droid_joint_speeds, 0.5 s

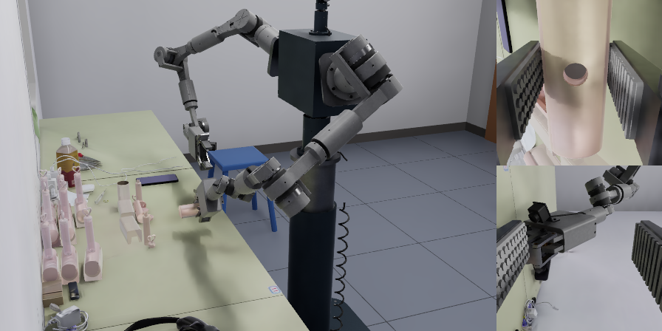R joints -54 51 -13 -95 -141 54 86, 314 -146 218, 0 100 -1, 0 1 100, 59. L joints 33 72 3 -92 -30 5 62, 380 -29 95, 1 -82 -57, 0 57 -82, 35. Torso joints 147. Base. Camera 768 1598 846, -30 -89 -34, -95 32 0

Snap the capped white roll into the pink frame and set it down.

[0.00, 0.00, 0.00, 0.00, 0.00, 0.00, 0.00, 0.26, -0.22, 0.05, 0.22, 0.07, 0.04, 0.04, -0.26, 0.70, 0.000, 0.000, 0.000, 0.000]
